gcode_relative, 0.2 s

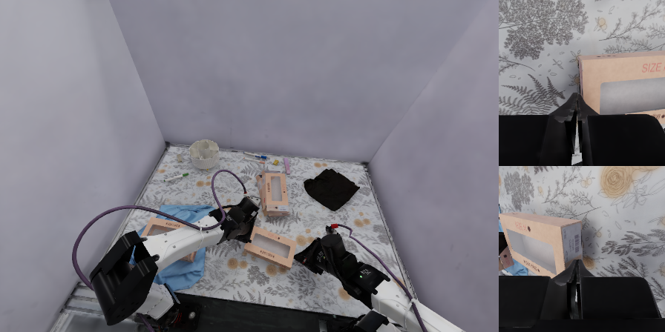R 203 -108 69, 55 41 -73, -24 -76 -61, 0. L 257 80 66, 41 -28 -87, -30 -94 16, 0. Camera -42 64 805, 66 4 -75, 10 -99 3

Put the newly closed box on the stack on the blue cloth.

T1 G91 G1 X-0.1 Y6.0 Z23.0 A-0.1 B0.2 C0.2 S0.0
T2 G91 G1 X-4.2 Y8.2 Z22.6 A-0.1 B0.2 C-0.1 S0.0
